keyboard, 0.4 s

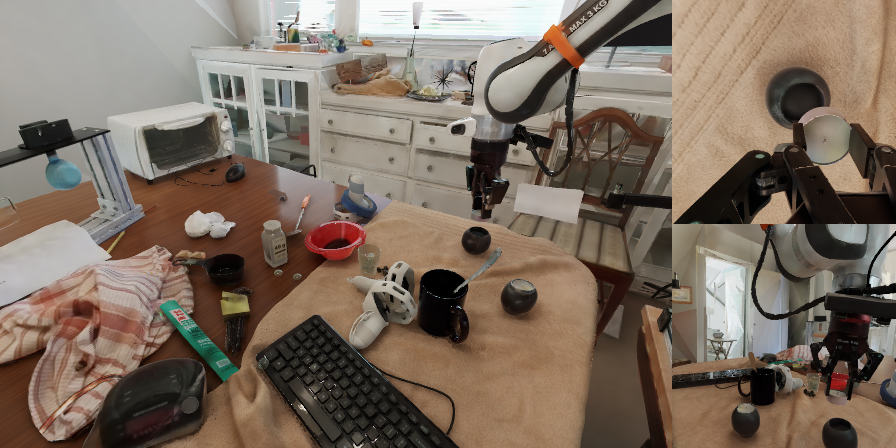R 334 384 708, 6 99 -9, 14 -9 -99, 37. Camera 503, 0 51 86, 100 0 0

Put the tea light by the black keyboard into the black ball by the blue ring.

> f5 w1 x37
